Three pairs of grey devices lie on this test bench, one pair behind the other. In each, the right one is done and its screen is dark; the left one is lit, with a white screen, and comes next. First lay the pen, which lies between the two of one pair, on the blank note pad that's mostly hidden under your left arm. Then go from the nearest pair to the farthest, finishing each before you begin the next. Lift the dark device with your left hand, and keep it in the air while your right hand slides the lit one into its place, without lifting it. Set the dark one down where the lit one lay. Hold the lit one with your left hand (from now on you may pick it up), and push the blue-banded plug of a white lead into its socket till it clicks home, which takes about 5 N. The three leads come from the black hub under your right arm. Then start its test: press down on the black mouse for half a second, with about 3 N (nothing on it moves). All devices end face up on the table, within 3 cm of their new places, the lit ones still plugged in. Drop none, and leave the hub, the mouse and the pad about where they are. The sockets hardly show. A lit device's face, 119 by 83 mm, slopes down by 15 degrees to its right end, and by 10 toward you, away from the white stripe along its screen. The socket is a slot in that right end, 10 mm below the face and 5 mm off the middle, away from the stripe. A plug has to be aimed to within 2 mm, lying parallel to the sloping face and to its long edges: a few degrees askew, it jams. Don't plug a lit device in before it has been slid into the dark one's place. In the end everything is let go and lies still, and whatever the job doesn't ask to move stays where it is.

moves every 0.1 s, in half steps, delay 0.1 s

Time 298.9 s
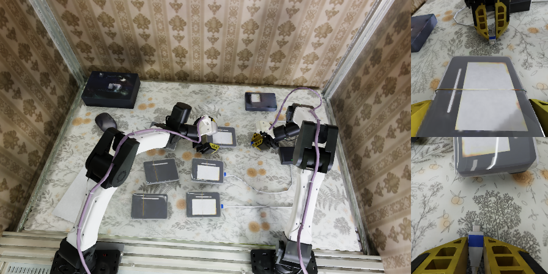C558 R550722378418557499496496600013 L515713381588545513507515401083

R455480525526502518490
R461482524524502514490
R466484521521500509490
R468484520517500506490
R469486518516500505490
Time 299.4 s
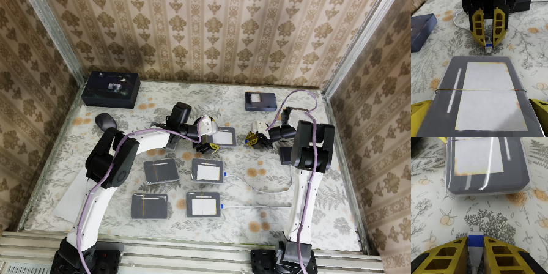C558 R545722380414551503497490600013 L515713381588545513507515401083

R473486513515500503490
R477486513514500501490
R479486512513500502490
R481486511513500502490
R483486510513500502490
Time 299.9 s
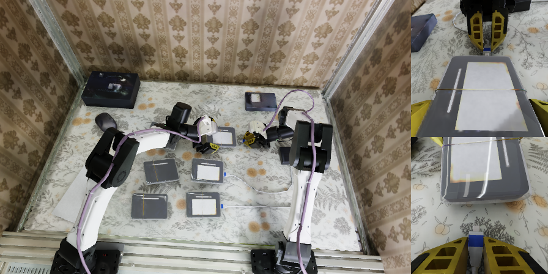C558 R543722380414550504498489599013 L515713381588545513507515401083

R484486509513498502490
R485486511513498502490
R485484511513498502490
R485486511513498502490
R487486510511500503490
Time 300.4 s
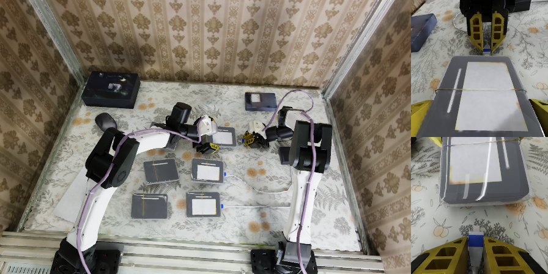C558 R542722380414551504497488599013 L515713381588545513507515401083

R493486508508500502490
R498486508506500503490
R501486506
R501486506
R501486506
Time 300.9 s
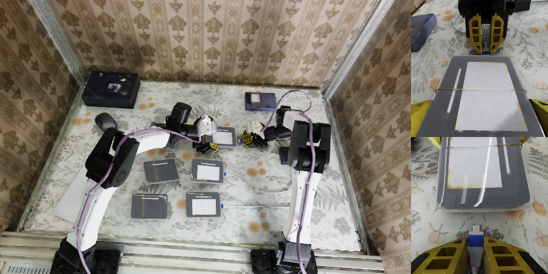C558 R540722381414550505497485599012 L515713381588545513507515401083

R501488506
R503490505
R502492503
R504494503
R504496503
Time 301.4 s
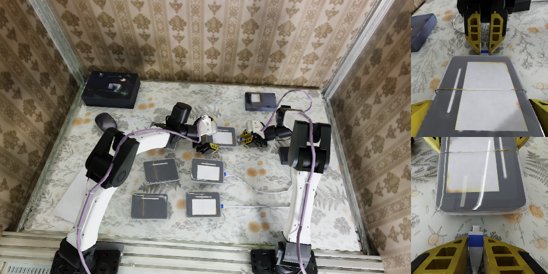C558 R540721381413549505497484599012 L515713381588545513507515401083

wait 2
R500502496
R500502496
R500502496
R500502496
R500502496
R500502496
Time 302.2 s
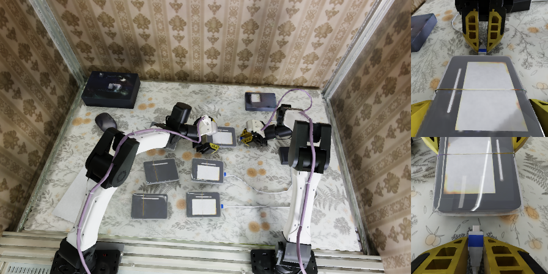C558 R540720382413549506497483598012 L515713381588545513507515401083

R500502496
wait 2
R499500498
R497498499503498501490
R496498497
R496498497
R495498498
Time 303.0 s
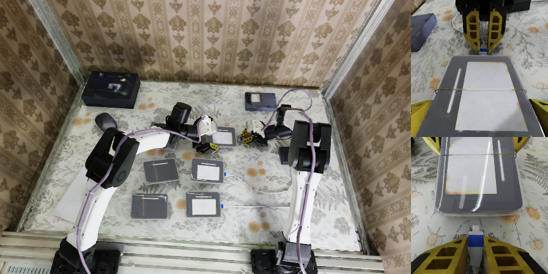C558 R540720381413549505496483598012 L515713381588545513507515401083

R495498498
R494498497501498502490
R492498498
R491498496
R489498497
R489498497
R486498496499498503490
R486498496
R485498497
R484498495499498503490
R485498497
R486498496
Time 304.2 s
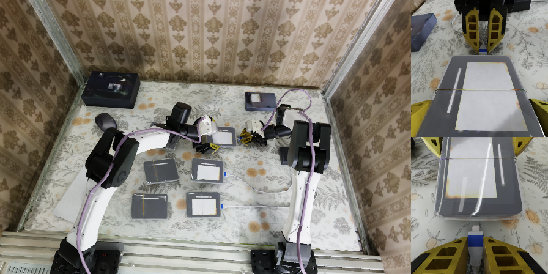C558 R539719381413548505496482598012 L515713381588545513507515401083

R489498497
R489500497
R491500496
R491500496
R492500498
R496500500
hold
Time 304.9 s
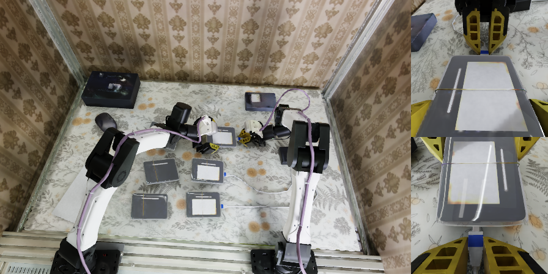C558 R538719381412548504495483598012 L515713381588545513507515401083

hold
R490496499500498509490 L503500496499502498490
R482492496500496516490 L506500494
R464478493499494523490 L520500482501508497490
R447466488496492530490 L535500469502512495490
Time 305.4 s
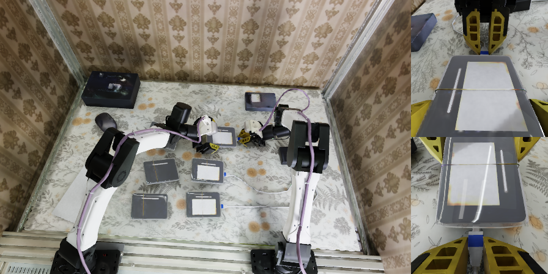C558 R537719381412548504495482598012 L515713380588545513507515401083

R426450482494490538490 L549500456503516494490
R412434478491488546490 L562500447503520494490
R415436479493488545490 L562500447503518494490
R421438482494490542490 L561502450503518494490
R421440482494490542490 L561502450503518494490
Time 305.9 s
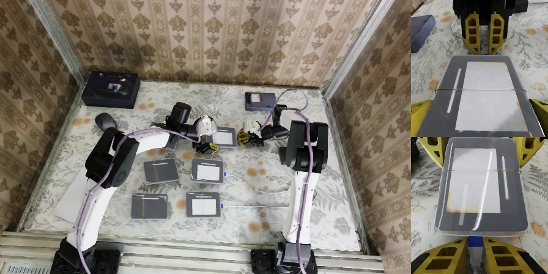C558 R536718380411546502494483598012 L515713380589545512506514401083

R421438482494490542490 L559502451503518494490
R421438482494490542490 L559502451503518494490
R421440482494490542490 L559502451503518494490
R421440482494490542490 L559502451503518494490
R438452487495492535490 L546502463504512495490
R451462491496494530490 L535502473503510496490
R460472495498496524490 L526502481503506496490
R460470495498496524490 L528502480503506496490
R469478497498496522490 L522502486
R474482499499498519490 L516502491502504499490
R479486500500498516490 L510502494502502499490
R484490500499498514490 L507502496
R489494501500500512490 L504502500502500499490
R493496504501500511490 L499502503
R497500504500500509490 L497502506500498500490
R500502504499502507490 L497502504
R500502504501502506490 L497502504
R500502504501500506490 L499502503
R500500504502500508490 L500502504
R500500504502500508490 L500502504
R500500504502500508490 L500500504
R500500504501500506490 L500502504
R501500506501502506490 L500500504
R500500504501502506490 L500502504
R500500504501500506490 L500502504
R497502504501500506490 L500502504
hold
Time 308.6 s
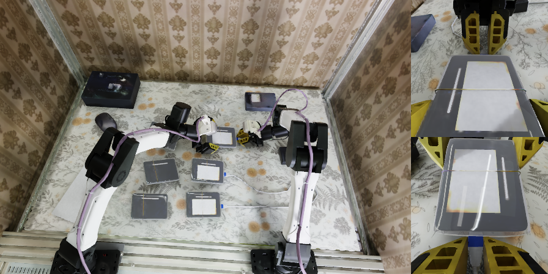C558 R535718380410544503494482598012 L515712380589545512507514401083

L503502501
L504502500
L503502501
L503502501
R502502499497500499519 L503502501503498501514
R502500499497500499519 L503502501503498501510
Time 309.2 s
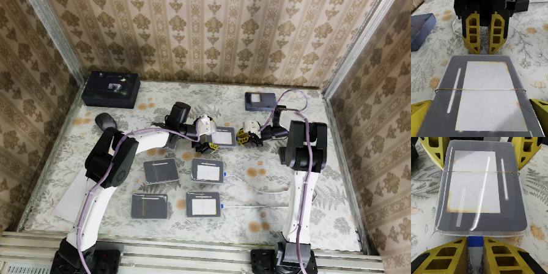C558 R535718380410543503494482598015 L515713381588545512507514401083

R502500499497500499515 L503500501503500501509
R505514493496500493500
R506520490494500490500 L503494498
R506520490494500490500 L503492498
R506520490495500491500 L502494499
R507520492495500491500 L502494499
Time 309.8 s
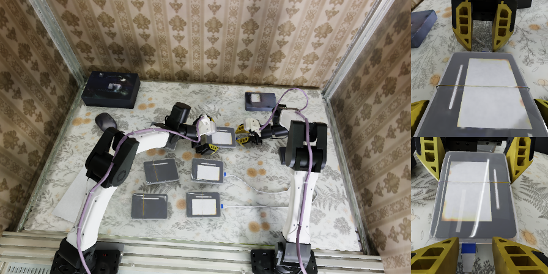C558 R534717381408540504495481598030 L514714381588546513508514401092

R508506493498500492500 L497476499
R510492497499500494500 L493460499
R513472499498502497500 L481434499502500499500
R521454500499506498500 L476406498501500502500
R531434503502516499500 L452384504502494508500
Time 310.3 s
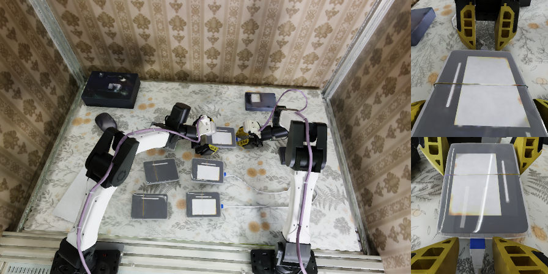C558 R535718379410543502495485599030 L513714380587548512508511401092

R540416505506524499500 L429368512503486514500
R543410503508528498500 L411388520502480520500
R543416510514530497500 L401420519500478525500
R539432512514528497500 L407452513497480527500
R538446511512526498500 L404476508494480531500
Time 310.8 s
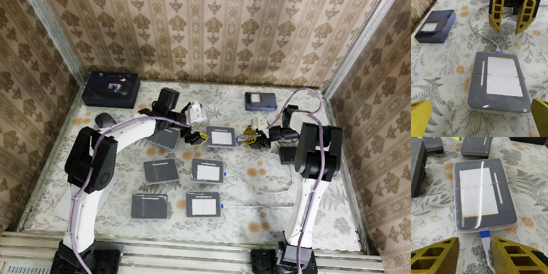C558 R542708375411543514510489599030 L500698384580556521517512402092

R538450511514526497500 L401478508495478532500
R537450509514524497500 L404468508496480530500
R532452512517520497540 L398458511501480530500
R527454519519516496540 L397456512501480530500
R521460518517512497540 L399458508500480528500
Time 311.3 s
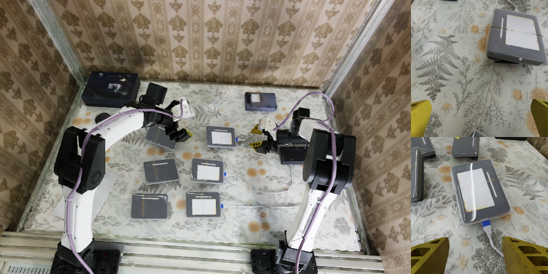C558 R547704372413544524522490597069 L483701387565571527528511404092

R517466518516508496525 L398460507498480529500
R515468519516506496515 L398462507499480531500
R513468518516504496500 L402462505499480531500
R510468517517504497500 L399462504499480531500
R510468517517504497500 L394460502499478531500
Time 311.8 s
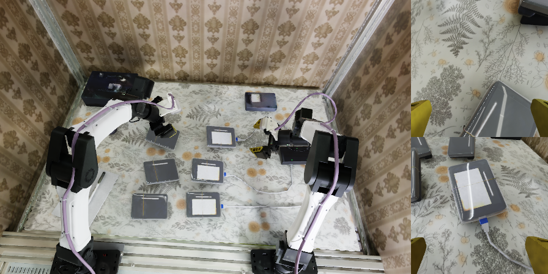C558 R547703372414544526524490597092 L467701391549581531537512408092

R510468517517504497500 L398460502498480529500
R509470516514502497500 L395458502499480531460
R506482510511502499500 L395458502497480531460
R503494505 L398466498497480531460
L395472497494480531460
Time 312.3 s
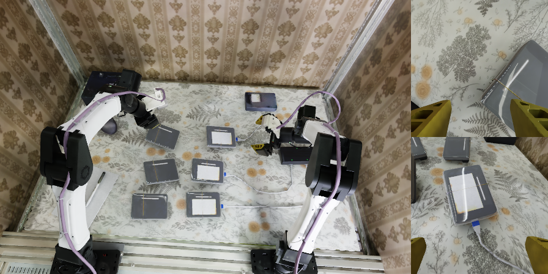C558 R549699374415543531525483595092 L448698395529589535547519414044

L391482495491478533460
L397484496491480533476
L395496497488480532494
L393512494485482531500
L394522491482482529500
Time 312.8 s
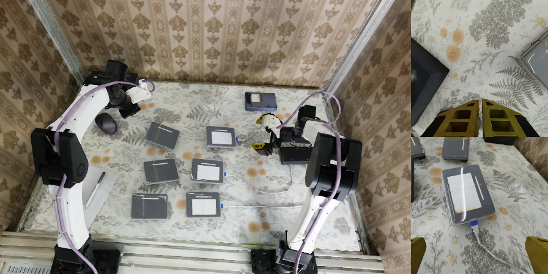C558 R549700374415543531526482595092 L431694399510592538555527421000

L393526489483486523500
L395524493487492519500
L398524493490496515500
L401530496491498512500
L408538499492500509500
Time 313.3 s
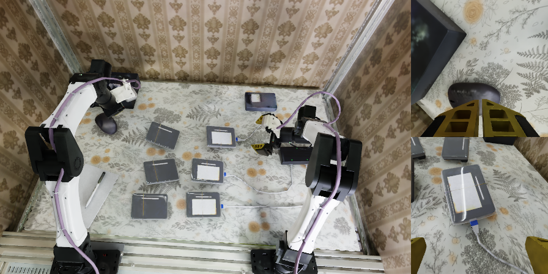C558 R549700374415543531526483595092 L412698400499594534559528424000

L416540501494502506500
L434546505496504505500
L451548507500504504500
L468550504499506503500
L481546499498506501500
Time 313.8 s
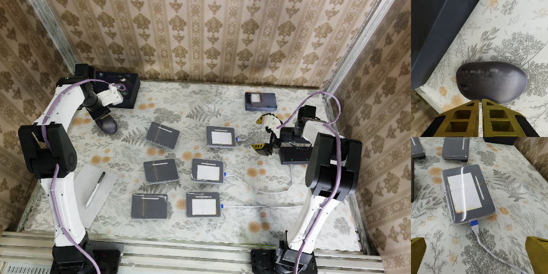C558 R549700374415543531526483595092 L399705401496595532559528424000

L486546496
L490542494
L493542492
L494536494
L498536492
